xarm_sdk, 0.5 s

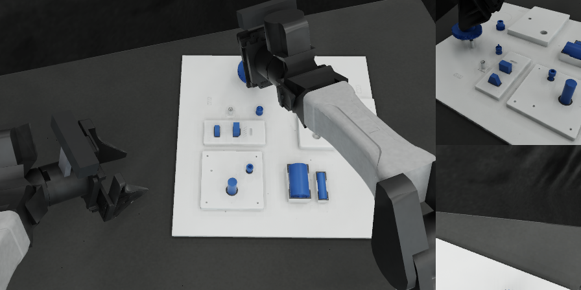R 637 -192 64, 83 9 -55, 10 -99 0, 30. L 471 76 90, 25 -88 -41, -96 -28 1, 73. Camera 169 6 763, 42 -11 -90, -27 -96 -1
right.set_servo_cartesian([636.6, -191.8, 64.5, -179.5, -56.4, 5.5])
right.set_gripper_position(343)
left.set_servo_cartesian([471.2, 75.8, 90.0, 178.9, -65.8, -72.9])
left.set_gripper_position(841)

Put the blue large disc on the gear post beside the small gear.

right.set_servo_cartesian([629.8, -188.1, 48.2, -179.3, -54.7, 4.8])
right.set_gripper_position(0)
left.set_servo_cartesian([471.2, 75.9, 89.9, 178.9, -65.8, -72.8])
